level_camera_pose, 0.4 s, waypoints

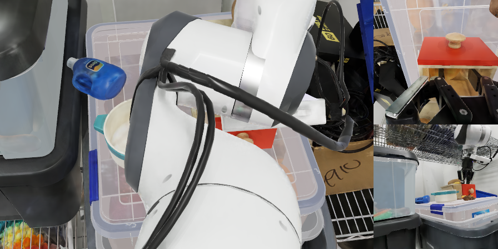R 90 662 553, -3 96 28, -99 0 -11, 44. Camera 1009, 0 79 61, 100 0 0
R523666388497596528401500489044

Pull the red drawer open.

R523667383498597526400500491044
